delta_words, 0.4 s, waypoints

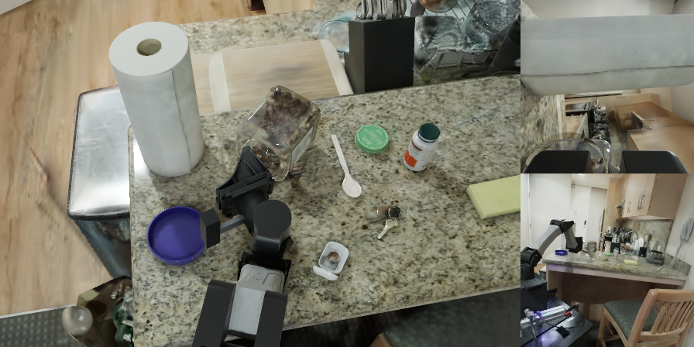R -18 704 519, -47 -7 88, 8 -100 -4, 2. Camera 817, 0 83 56, 100 -1 0

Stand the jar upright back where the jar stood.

R down 4 tipnear 1 open 30
